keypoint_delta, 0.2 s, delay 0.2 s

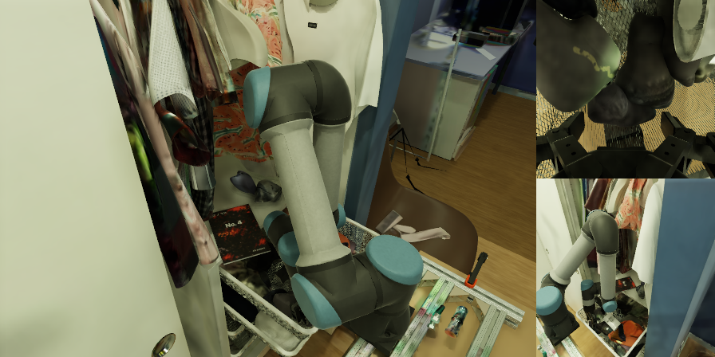R 142 969 583, 28 96 -1, 75 -21 63, 85. Camera 846, 0 63 77, 100 0 0

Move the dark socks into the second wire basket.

R500518501498501498505498504
